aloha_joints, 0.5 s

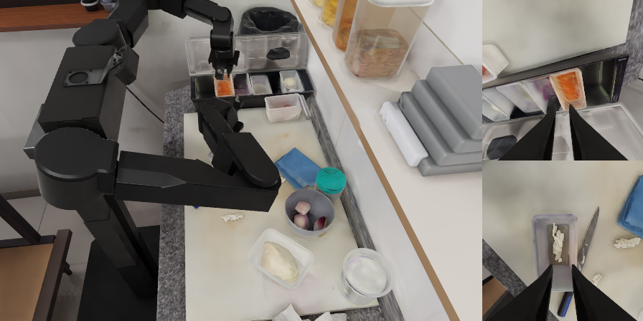R joints -71 0 99 -108 -73 -56 71, 313 125 132, 14 20 -97, 81 -59 -1, 26. L joints 96 -72 -108 101 47 -73 -56, 330 415 180, 4 17 -98, -96 27 0, 19. Camera 266 -625 922, 7 64 -77, 99 -12 0
[1.677, -1.265, -1.883, 1.759, 0.822, -1.267, -0.979, 0.19, -1.239, -0.002, 1.728, -1.882, -1.278, -0.976, 1.243, 0.26]

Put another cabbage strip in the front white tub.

[1.677, -1.265, -1.883, 1.759, 0.822, -1.267, -0.979, 0.20, -1.201, 0.198, 1.746, -2.050, -1.246, -1.118, 1.185, 0.40]
